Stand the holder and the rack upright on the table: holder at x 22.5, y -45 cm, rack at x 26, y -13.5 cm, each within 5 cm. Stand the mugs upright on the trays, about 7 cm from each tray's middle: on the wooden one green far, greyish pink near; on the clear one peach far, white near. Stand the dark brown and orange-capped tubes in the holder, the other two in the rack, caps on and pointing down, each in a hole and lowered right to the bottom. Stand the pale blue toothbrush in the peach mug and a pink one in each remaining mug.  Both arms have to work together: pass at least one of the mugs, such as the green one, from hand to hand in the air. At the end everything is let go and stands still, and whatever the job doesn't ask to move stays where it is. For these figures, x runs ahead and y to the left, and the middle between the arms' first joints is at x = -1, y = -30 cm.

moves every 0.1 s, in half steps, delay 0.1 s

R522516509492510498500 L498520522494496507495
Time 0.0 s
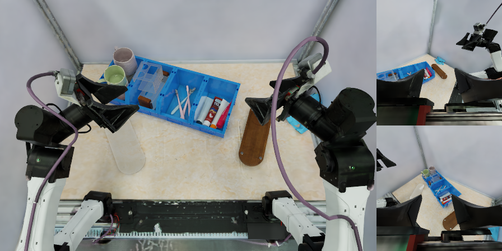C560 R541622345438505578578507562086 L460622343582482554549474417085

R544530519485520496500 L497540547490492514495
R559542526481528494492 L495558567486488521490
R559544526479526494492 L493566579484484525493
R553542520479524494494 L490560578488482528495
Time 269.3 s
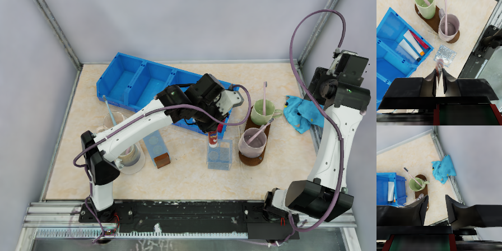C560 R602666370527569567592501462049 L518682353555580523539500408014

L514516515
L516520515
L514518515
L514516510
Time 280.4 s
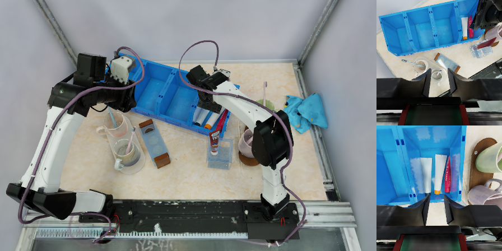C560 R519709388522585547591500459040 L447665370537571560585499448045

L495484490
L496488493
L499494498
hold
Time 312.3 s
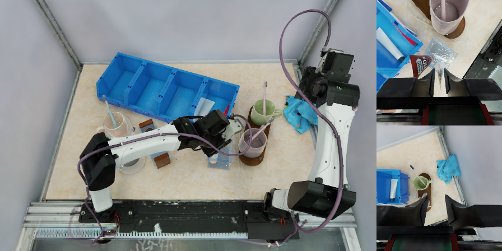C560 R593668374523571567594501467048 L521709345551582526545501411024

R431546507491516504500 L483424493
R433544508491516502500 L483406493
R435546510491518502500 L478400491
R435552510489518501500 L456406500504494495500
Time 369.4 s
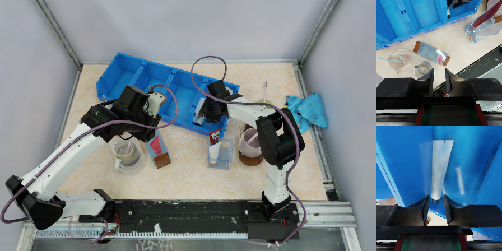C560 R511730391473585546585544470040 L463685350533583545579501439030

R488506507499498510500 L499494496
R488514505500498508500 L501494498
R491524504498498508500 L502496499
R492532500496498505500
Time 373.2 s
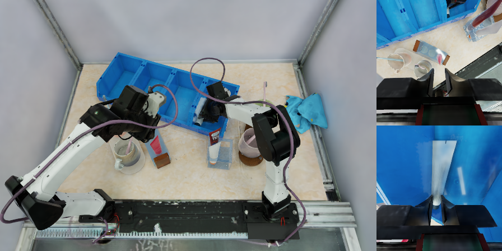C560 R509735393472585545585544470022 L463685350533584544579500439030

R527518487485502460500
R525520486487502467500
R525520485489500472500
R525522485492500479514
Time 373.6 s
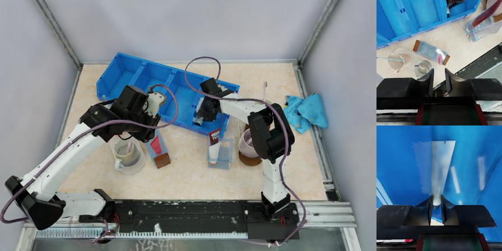C560 R509735393481589542588534468022 L463685350533584544579500439030

R525522486491500481507
R525524486490500483515
R520522487492500485507
R520528487492500485509
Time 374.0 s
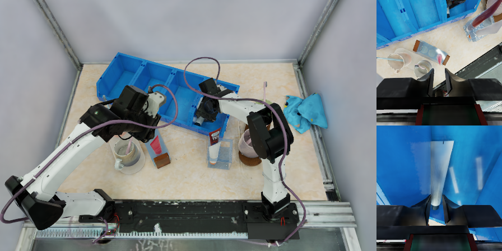C560 R510735393484589542589531467035 L463685350533584544579500439030

R518530487492498485500
R516530488493498488500
R516534488493498488500
R514538487493500488500
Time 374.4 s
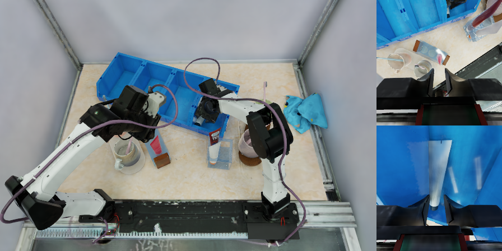C560 R510736393485590541589530467040 L463685350533584544579500439030

R514538487493500488500
R514536487493500488500
R514534487493500488496
R514530487495500490500
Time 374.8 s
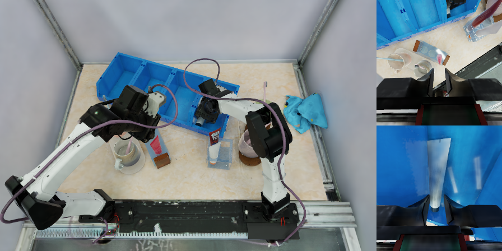C560 R510737393485590541590530467040 L463685350533583544579500439030

R514528487495500490491
R514530487493500490493
R515530486493500490490
R515528486493500490494
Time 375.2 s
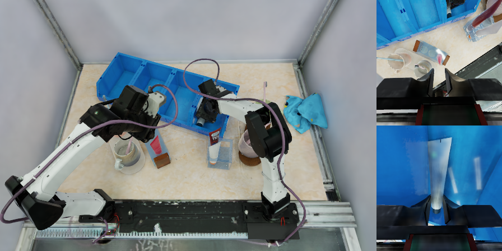C560 R510738393485590541590530467032 L463685350533583544579500439030

R513528485493500490470
R512528487492498491471
R510526486494498492474
R510526486494498492474
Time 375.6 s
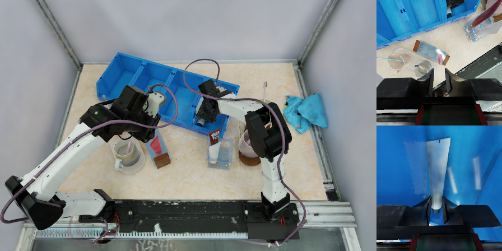C560 R511738393486590541590529467027 L463685350533583544579500439030

R510526486494498492475
R510526486494498492490
R510526486494498492490
R510526486494498492490
R510526486494498492490
R510526486494498492490
R510526486494498492490
R510526486494498492490
R510526486494498492490
R512506493494498492490
R515484498494498492490
R518456501496498486490
R521428506499500481490
R519400508508500473490
R517380513516502467490
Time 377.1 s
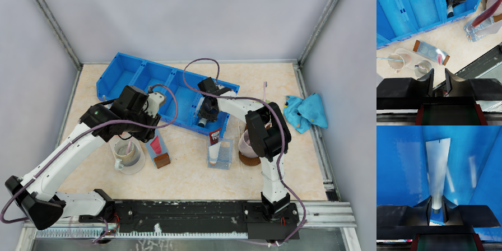C560 R513735393492592538591522466026 L463685350533583544579500439030

R514382508518500466490
R514376502523498465490
R520372502525496464490
R524384503524498469490
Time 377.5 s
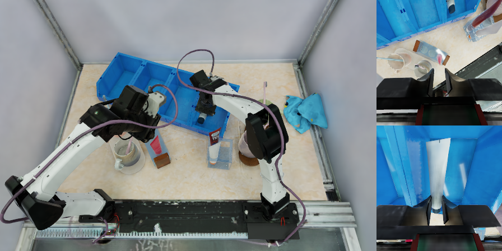C560 R513725394506590544594510468026 L463685350533583544579500439030

R518380501528490477490
R515380498532482482490
R507382490536468490490
R499390483538458497490
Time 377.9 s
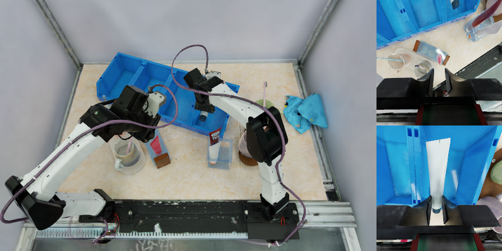C560 R514716393514585550597500474026 L463685350533583544579500439030

R490402485541452502490
R479408494542448506490
R470410497543446510490
R461408499542444514490
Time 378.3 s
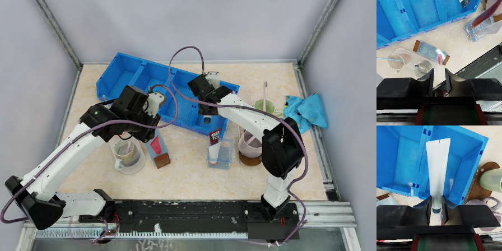C560 R515709387505579561600498495026 L463685350533583544579500439030

R456406495543442517490
R454404495542442521490
R452404492543440523490
R450402492543440525490
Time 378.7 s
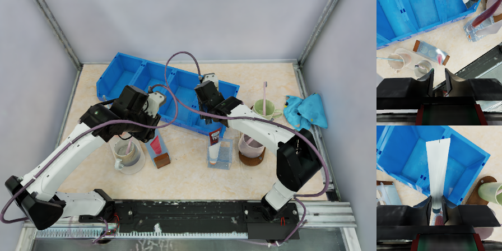C560 R513705383487571569598500519026 L463685350533583544579500439030

R451402490542440527490
R449398489542440527490
R451398488541438531490 L509480513498502491500
R455398489539440530490 L518460524496506484500
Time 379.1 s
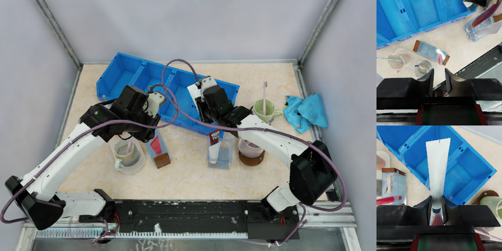C560 R509701378464563569590503544026 L463685350534583544579500439030

R458400488539442532490 L532436534493510473507
R456400485537444532490 L533428537491512468507
R458406486533450530490 L529442523488514471505
R461404484533452530490 L531444515485518473505
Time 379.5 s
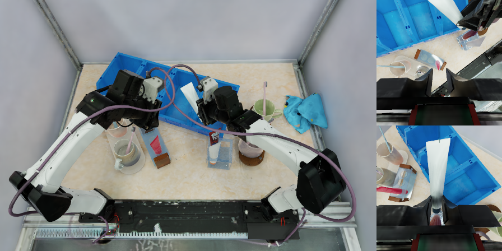C560 R506696376444553563577506563026 L467675358544578544579490439036

R464404481534452533490 L532442513484520470505
R468408480533456530490 L530446511485518473500
R469406478533454530490 L530444513484518470500
R467404478533454530490 L529446508484520470500
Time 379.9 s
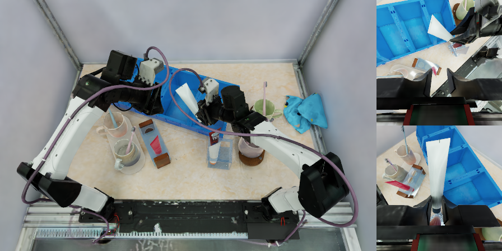C560 R504693374430545555565509576026 L472665364557572539573477436041

R469406476533454530490 L529446508486518471500
R476414481530464525490 L519464499487516480500
R478416481529468523490 L517472492486514483508
R480418482529470523490 L515474492486512483508
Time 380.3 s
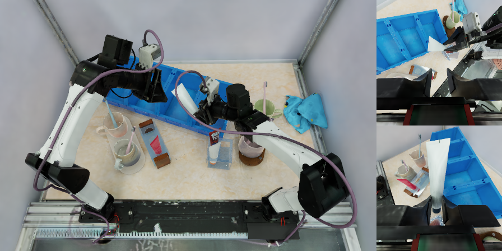C560 R501690372419537546552510585026 L476657368568565534566466433042

R482422482527472522490 L513474498488510484506
R486424483527476521490 L509480496487510486500
R487428486526478518490 L508482494489508488500
R489432486524480517490 L507484492489508488500
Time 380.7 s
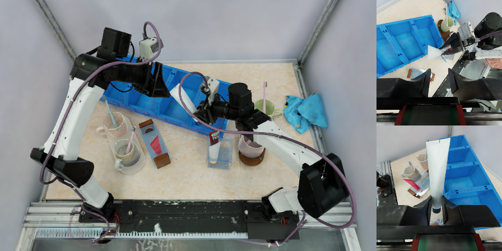C560 R500687370414532540545510589026 L478653370573561530561461431048

R491432487524480517490 L507486492488506490500
R493434488522482517490 L506486493488506490500
R491436487523482515490 L506486495488506490500
R493438488521484514490 L502492492488504492500
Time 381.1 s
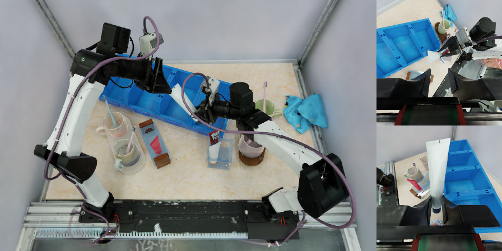C560 R499686370411529536540509591026 L480650372576559528558458430048

R495442490521486513490 L500498487489504495500
R496442493521488513490 L498502485489502495500
R495444494521490513490 L498500485491502495500
R495444494519490512490 L498502487490502497500
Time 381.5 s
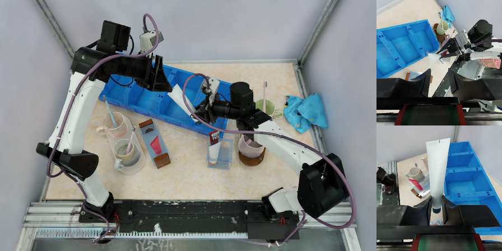C560 R499685369410527534538509592026 L480649372577558527557456431048

R497448495518492511490 L496502486492502498500
R499460496514494508490 L495502488492502498500
R499474498509496505490 L496502491
R498490501 L498502493
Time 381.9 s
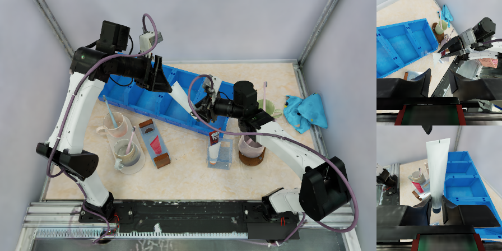C560 R498679368408520532534503594026 L480649371578557525556454432048

L499502496
R499502504
R499502504
R501502504
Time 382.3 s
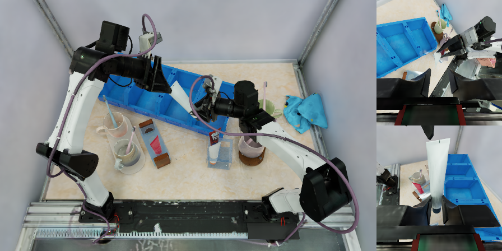C560 R498678368407519532533502594026 L480649370578557524556452432048

R501502504
R501502504
R499502504
R501504504
R501508502
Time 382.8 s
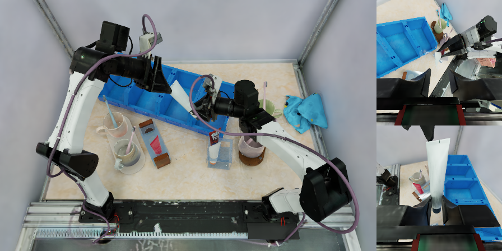C560 R498677368407519532533502594026 L480650370578558524556452432048

R501510502
R502508501
R501504502
hold
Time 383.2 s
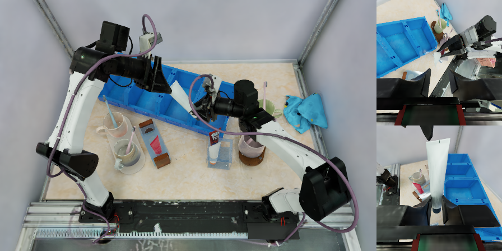C560 R498678368407520532533503594026 L480650370578558524556452432048

hold
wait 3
L511514505
L524530511498498499500
L532540518498496499500
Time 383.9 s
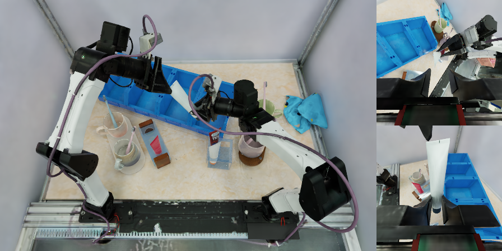C560 R498678369407520532533503594025 L480652370578558523556451433048

L537532521
L536516519507496496500
L532506518509496496500
L527498516511496497500
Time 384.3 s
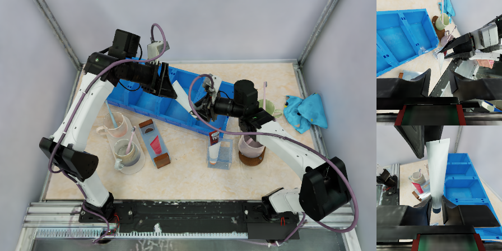C560 R498678369407520532533503594025 L484660372577560520557448437048

L523496515511496497500
L521498513509496498500
L518498509509496498500
L519496508509496498500
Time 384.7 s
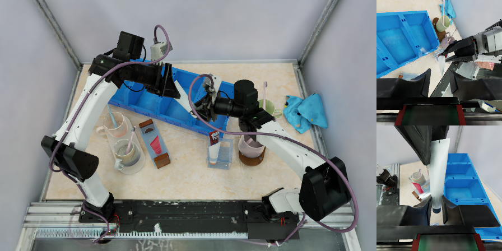C560 R498678369407520532533503594025 L486662374577560522558448437048

L519500508509498498500
L517498507509498498500
L515492506509498498500
L511488505509498498500
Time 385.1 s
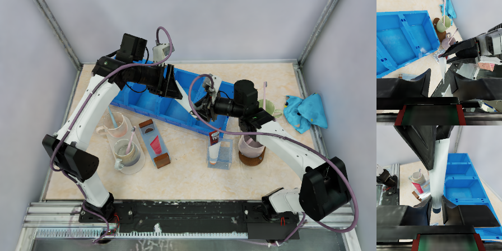C560 R498678369407520532533503594025 L487664375577560522558447438048

L510484503509498498500
L510486503509500498500
L510486501508500500460
L510486501508500500460
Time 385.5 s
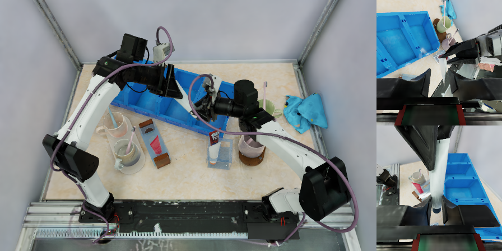C560 R498678369407520532533503594025 L487664375577559522558447438043

L508486500508500500462
R499494496 L500490508508496500487
R497494495 L500490508506496500489
R497494495 L500490508506498500490
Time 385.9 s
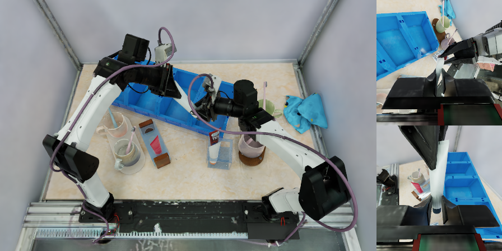C560 R498679369408521533534503594025 L489664374578559522558448437010

R497496495 L500492508504498499490
R499496496 L500494508504498499491
R499496496 L500494506
R499496496 L500494506
R499496496 L500494506
R499498496 L498496506
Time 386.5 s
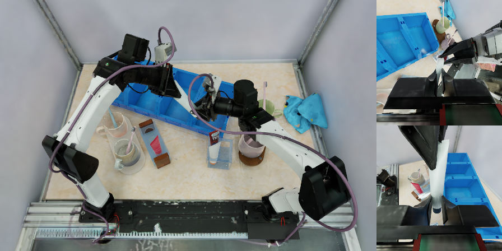C560 R498678369408520533534503594024 L489663374577559523558449437009

R499498496 L500496506
R499498496 L501496504
R499498496 L501498502
R501500496
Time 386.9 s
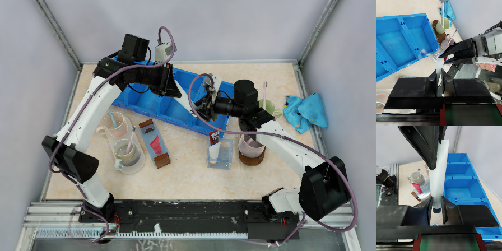C560 R498678369408520533534503594024 L489663374578559523558449436009

hold
hold
R499502496
R499502496
R499502496
R499502498
R499502498
R499502498
R499502498
R499502498
R499502498
hold
hold
R499502498
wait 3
R499502498498500499526
R499502498498500499526
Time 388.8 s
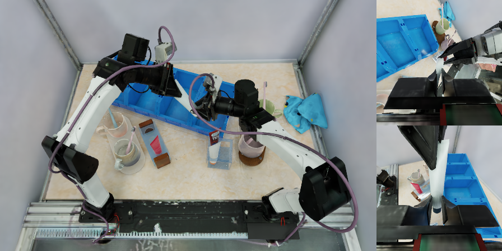C560 R499678369408520533535502594025 L489662374578558524557449436008

R499502498498500499524
R501504502 L500502494
R503506503 L501502490494504498492
R503506503 L500502492494504498492
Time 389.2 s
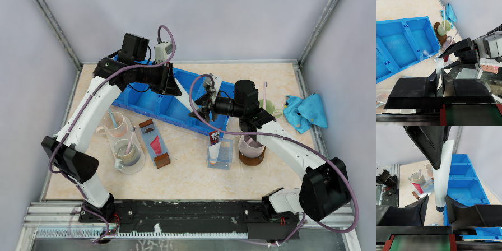C560 R498677369407519532533502594049 L489662376577558526559451436008

R503504503 L500502492494504498492
R503504503 L500502492494504498492
R503506503 L500502492
R526494495 L502502492
R552484486 L504502493
R576476481499506498500 L504502493
